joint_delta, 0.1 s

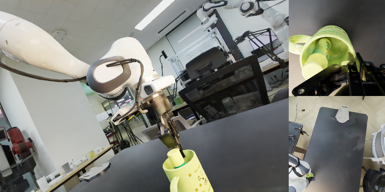R joints 3 28 -33 -121 24 141 25, 492 -289 85, -2 2 -100, 95 32 -2, 7. Camera 157 -518 242, 81 59 6, 54 -70 -47

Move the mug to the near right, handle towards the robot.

R486529503534516506511493
